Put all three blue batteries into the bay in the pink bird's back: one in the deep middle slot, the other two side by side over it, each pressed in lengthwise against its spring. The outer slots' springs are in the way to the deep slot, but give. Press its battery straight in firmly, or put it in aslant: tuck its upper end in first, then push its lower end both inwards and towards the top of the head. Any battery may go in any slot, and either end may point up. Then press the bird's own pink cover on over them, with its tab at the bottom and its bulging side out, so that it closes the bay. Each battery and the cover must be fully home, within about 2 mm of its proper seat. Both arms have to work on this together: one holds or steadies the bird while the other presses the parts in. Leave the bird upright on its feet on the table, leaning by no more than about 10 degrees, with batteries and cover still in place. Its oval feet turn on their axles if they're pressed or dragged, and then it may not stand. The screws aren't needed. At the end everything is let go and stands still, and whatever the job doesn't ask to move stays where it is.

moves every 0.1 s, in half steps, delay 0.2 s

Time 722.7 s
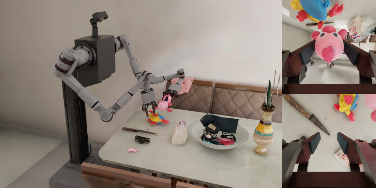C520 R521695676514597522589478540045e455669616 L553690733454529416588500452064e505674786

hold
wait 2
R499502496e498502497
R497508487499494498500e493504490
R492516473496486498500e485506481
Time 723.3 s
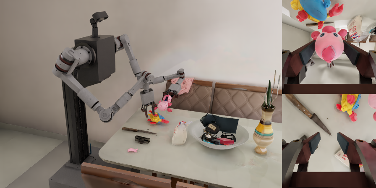C520 R521695675513597521589479541045e455669615 L553690733454529416588500452064e505674786

R486522458493480498500e479508473
R481528449490474497500e473510468
R477534440489470499500e468510461
R472536431489468499500e462510456
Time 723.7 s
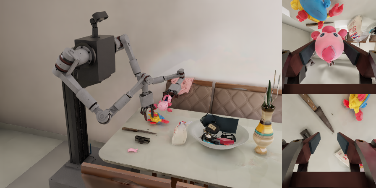C520 R519699668513597519582479553045e451671610 L553690733454529416588500452064e505674786

R467538424489464499500e456510453
R462538421487462500500e454508452
R458538422488462501500e452506454
R456536423488460501500e449504453
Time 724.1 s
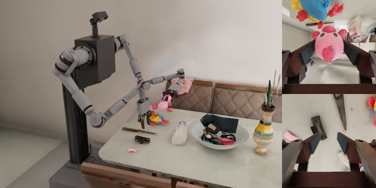C520 R512707653510599514563483576045e443672601 L553690733454529416588500452064e505674786

R455534424487460503500e450502455
R453532428488462504500e452500456
R453528432491464504500e452498461
R455522438491468504500e456496466
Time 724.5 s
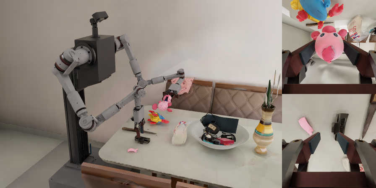C520 R503714637506600507536492593045e433673592 L553690733454529416588500452064e505674786

R461518449494474505500e463496471
R468514459495478504500e469496476
R477510470497484502500e477496483
R487506483498490501500e487498490
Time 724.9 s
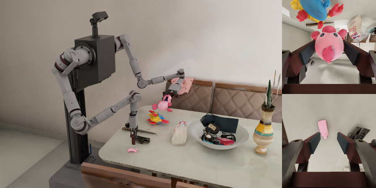C520 R494719625501600502513498599045e424673585 L553690733454529416588500452064e505674786

R495502494e496500498
hold
hold
hold
